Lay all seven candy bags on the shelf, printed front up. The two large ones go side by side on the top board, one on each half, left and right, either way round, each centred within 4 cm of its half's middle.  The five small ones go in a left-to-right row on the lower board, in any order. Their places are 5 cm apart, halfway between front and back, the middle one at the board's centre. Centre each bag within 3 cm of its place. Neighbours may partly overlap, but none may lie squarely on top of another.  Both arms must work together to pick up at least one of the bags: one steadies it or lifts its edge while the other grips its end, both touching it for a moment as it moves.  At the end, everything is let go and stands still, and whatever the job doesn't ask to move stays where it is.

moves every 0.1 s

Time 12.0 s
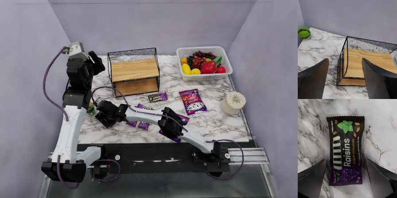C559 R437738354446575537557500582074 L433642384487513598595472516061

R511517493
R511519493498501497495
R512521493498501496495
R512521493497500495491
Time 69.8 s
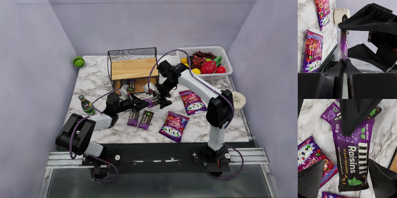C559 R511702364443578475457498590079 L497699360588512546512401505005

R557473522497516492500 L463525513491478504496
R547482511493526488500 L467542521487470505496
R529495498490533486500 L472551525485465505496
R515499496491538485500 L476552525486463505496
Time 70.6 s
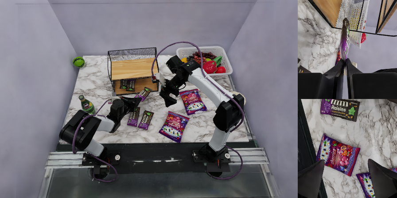C559 R522697362448585491514519597079 L484715378539528588509404527005

R501513509497550486500 L480504550502457499496
R500512509498551486500 L481501553505458499496
R500512509499551486500 L482506555505464499496
R499511510500552487500 L482510554505470499496
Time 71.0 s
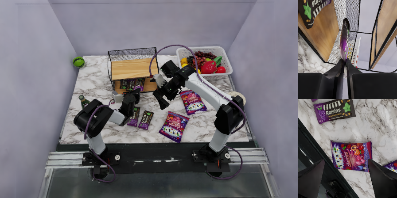C559 R520701359458591502553523581079 L482715395502523597499403523005

R500513509500552487500 L484516549502481499496
R501514508500552487500 L487521543500490499496
R501514507501552487500 L488529526494496499496
R502516507501552487500 L491537512489500499496
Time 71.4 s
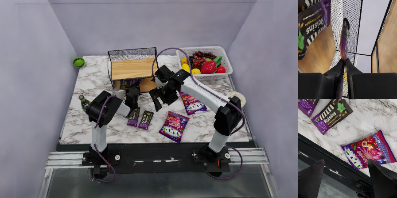C559 R517703355470595510583520551079 L478719409487521597495402521005

R503519506500552486500 L498540496485503499496
R504522505500553485500 L503542490482504499496
R506525504499551484500 L503541488481504500496
R506526503499550484500 L503538487482505500496
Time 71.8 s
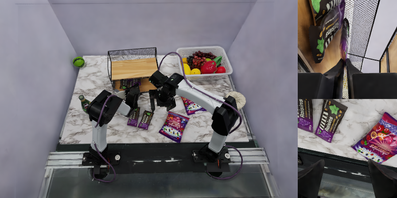C559 R515707351484598514598514511079 L478725409487530594492405530005

R508522505500544485500 L503531488485505500522
R508518507502540486500 L503527487488505501522
R509513510503531488500 L503524476485505501519
R508509512505525489500 L504518467484505500500
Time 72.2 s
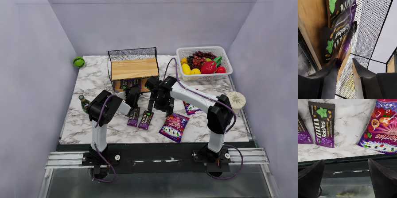C559 R514712348496599510598506479079 L478729407487537592491407536025

R508505515506517491500 L505515461483505500500
R508503517507511492500 L505515458484505500500
R509503517508507492500 L503522464485505501500
R510503517508505492500 L498530471486504503500
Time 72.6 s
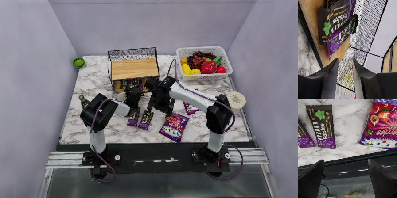C559 R514712348498600510595504471079 L480725402489542590488409541025

R510504517508504492500 L495531477487504504500
R509504517507504492500 L496528480489504503500
R509503516507503493500 L497525481490504503500
R508502513506502494500 L497524481491504503500
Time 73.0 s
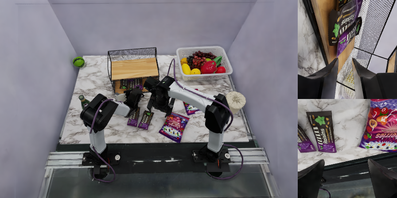C559 R514713350502599513595502468079 L479728400489546588490411545025

R508501509505501496500 L498521484492504503500
R506500506503501497500 L500511490495503501500
R503500504 L503502496498503500500
R501500502 L503498499
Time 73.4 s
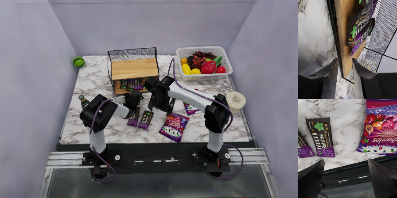C559 R516713351506599516595500468079 L479732396490551586492414550025

L501498500
hold
hold
hold
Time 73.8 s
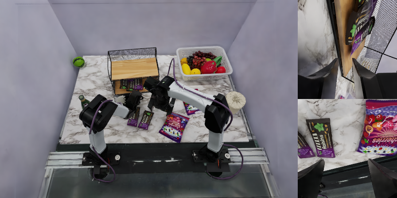C559 R516713352506598516595500468079 L479732396491551585492414551025

hold
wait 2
L495496501501504499500
L490493502501507497500
R490503499 L486484496502514495500
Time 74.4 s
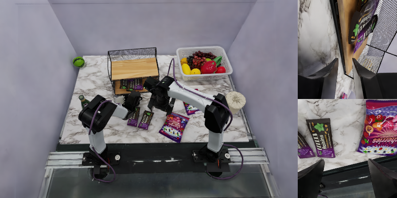C559 R516713352506598516595500468079 L478733395495552585495415552025

R480507499 L483472494504519493500
R460515499 L487467480506528493506
R446521496 L495466469507536494506
R448527495 L501474458507543495524
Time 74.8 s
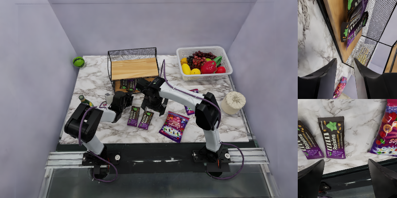C559 R504717352506599516595500469079 L470725388516549586500413550033

R459531495 L505480453507547496520
R480528497500503501500 L508485450507547497525
R488523501502503503500 L511489447508547497512
R492513503502503504500 L513494450507543497508
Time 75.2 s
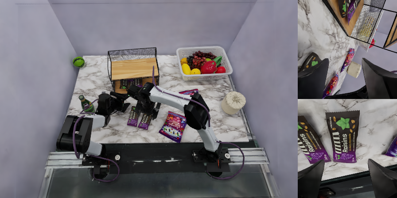C559 R497725351507599515595498468079 L468720376548543577514410542061

R496510501501502502500 L513499454505539496500
R498506501 L511502462503531497500
R499505500 L509503469502524497500
R500505500 L507504478501516497500
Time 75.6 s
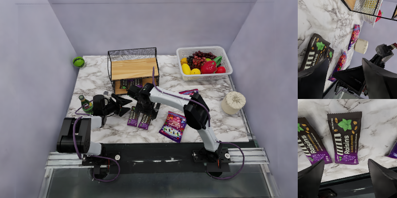C559 R497726351506599515595499468079 L470720367567539563523408532062

R500505500 L504504486499511497500
R500505499 L502503492498506498500
R501505498 L500502496498504498500
R501503498 L500502497498503498500
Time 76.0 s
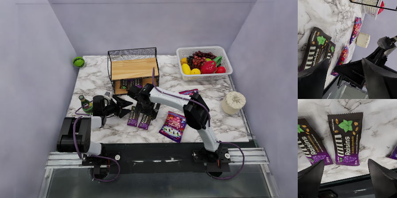C559 R496727351506599516594499467079 L471720365571538560524408530062

L500501498498502498500
hold
hold
hold
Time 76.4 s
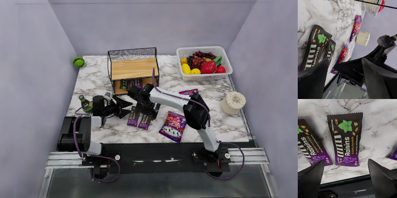C559 R496728351506599516594499467079 L471721364572538558523408531062

hold
L500499502
L500499502
L500499502
R499510499500500500495 L499498502
R498520499500500500495 L500498502
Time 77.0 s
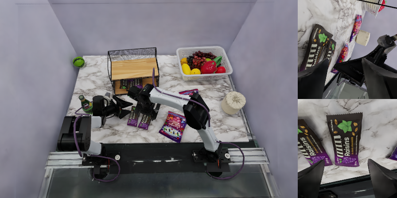C559 R497729351507599515594499467077 L471721364572538557523408532062

R498527499500500500495 L499498502
R496528500 L500498502
R495525502 L500498502
R495521502 L500498502
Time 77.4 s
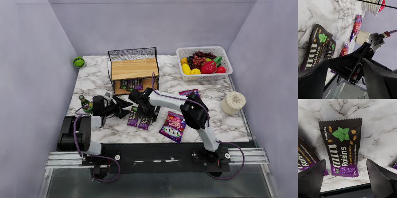C559 R497736350507599515594498467074 L471721364572538557523408532062

R495517502 L500498502
R495515502 L500498502
R496515501
R497515500
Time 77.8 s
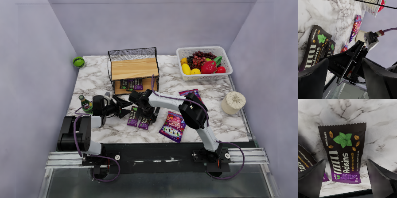C559 R497739351506599515594499467074 L471720364572538558523408531062

R498514500500500500495
R498517500500500500495
R498517500500500500495
R498517500500500500491
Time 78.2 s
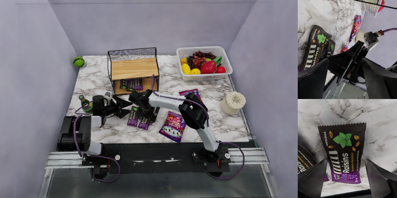C559 R497739351506599515594499467069 L471720364572538558523408532062

R498518500500500500495
R498518500500500500491
R497517500500500500491
R497516499500500500495
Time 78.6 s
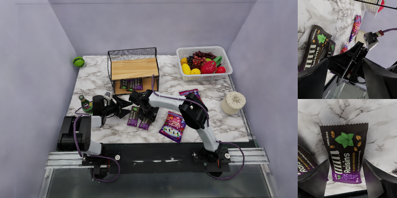C559 R497739350506599515594499467059 L471720364572538558523408532062

R497516501500500500491
R497515501500500500491
R497504501500500500495
R497492501500500500491
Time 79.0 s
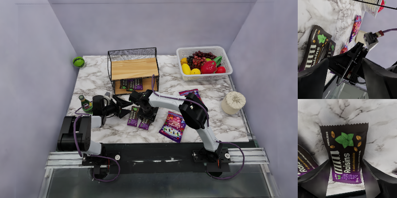C559 R497739350506599515594499467054 L471721364572538558523408532062

R497476501500500500495
R497461502501500501495
R511460515499508501495 L506494496501502500500
R527465527497516501506 L512489493502504499500
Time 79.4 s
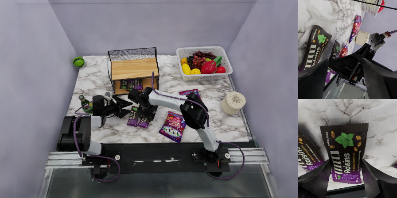C559 R497734352507599515594499465054 L471720364572538558523408532062

R546467534493526503500 L527478485504508498500
R557463541491534507500 L539470479504512497500
R550451530491535512500 L547466473504514496500
R541444513489533514500 L547465473503514496500
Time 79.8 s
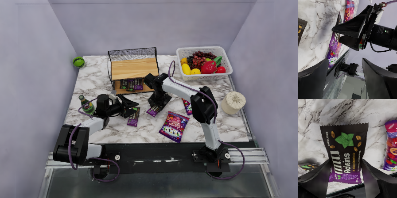C559 R514727366505600506576500435054 L483710358580531551524405522062

R523444494489527513500 L541472476501511497500
R510448482489523512500 L535478480499509497500
R501458479490517510500 L524486486499506498500
R498464482492514508500 L518491491499504499500
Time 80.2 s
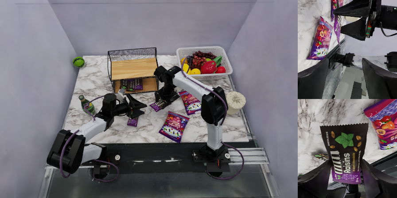C559 R518716364496600497561500421054 L493702352586528542523404517062

R498473488495509506500 L510496495
R499478493497506504500 L506497498
R499481497499503504500 L503499499
R499481499500502504500 L502499499
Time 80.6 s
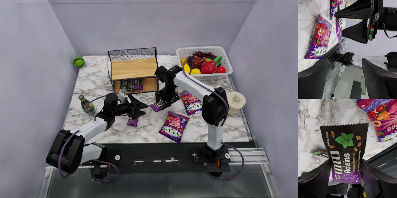C559 R518714362495600493557497418054 L495702352587528541523404518062

R499481500501501504500 L503499499
R499481500501501504500 L503499499
R499483500501501503500 L503499499
R499487500 L502499500
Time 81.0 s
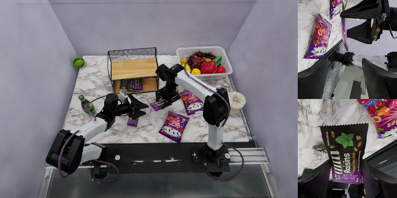C559 R517710362492599494556500417054 L495702351587528541523404518062

R500494499
hold
R500503500
R500503500
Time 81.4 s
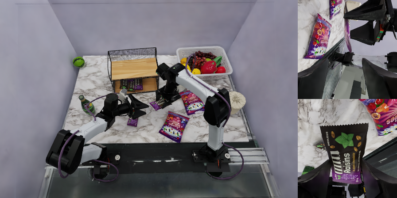C559 R517709362491599494556500417054 L495702351587528541523404517062

R500503501
R500503501
R500503501
R500503501
R500503501
R500503500
R500503500
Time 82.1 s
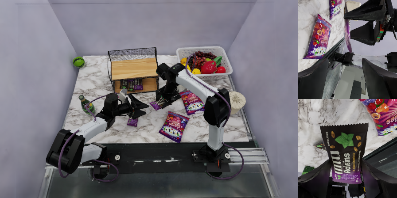C559 R517709362491599494555500417054 L495702352587528541523404517062

R500503500
R500503500
R500503500
R500503500
R500503500
R500503500
R500502500 L509501504499500502500
R500503500 L518502509498500503500
R500502500 L527504514498500504500
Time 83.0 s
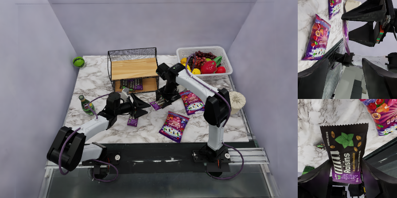C559 R517709362491599494555500417054 L499701353587529539524404517062

R500502500 L529507518497499505500
R500502499 L523508516498498505500
R500502500 L517506514499497503500
R500502499 L507504509499497502486
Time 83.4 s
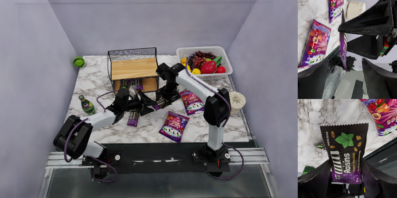C559 R517709362491599494555500417054 L507703357586533538528406518060

L502504506499497501486
L500502504500498501460
L500500503500498500460
L500500502500499500460
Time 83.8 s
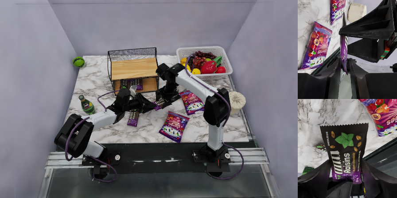C559 R517709362491599494555500417054 L507704358585534539529406519013

L500500502500499500484
L500499501501500500491
L500499501501500500492
L500499501501500500492
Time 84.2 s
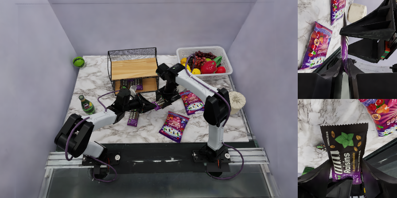C559 R517709362491599494555500417054 L507704358585535539529406520008

R500499500500500500526
R500499500500500500526
R509494506500500500520 L491495495
R518489511 L483492489
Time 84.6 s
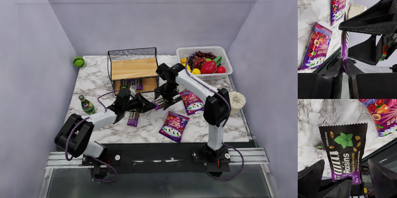C559 R518709363491599494555500416079 L507704358585534540528406520008

R531482519501497499500 L475508482500496501493
R541475523502493499500 L469528476499492503493
R529482513506481497500 L458554479497482504493
R514494498508470494500 L449562489497472503493
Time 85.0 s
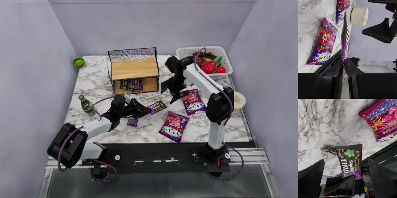C559 R527705370491600496557502418079 L499710351581536547529407521008

R500507485510461491500 L453541516501464500493
R492512480512457489500 L460514540505459497493
R492513484514458490500 L476491565509457494493
R494509491516461491500 L484486573508456494493
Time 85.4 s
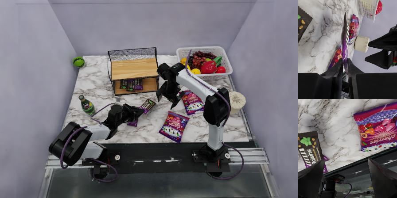C559 R524711362501600499583499445079 L489719360559536572522407529008

R496503498516466494500 L492487578507456494493
R497498501516470496500 L498480582509455493493
R498495504514476497500 L497481586511455492493
R499493505512481498500 L493490584510456494493
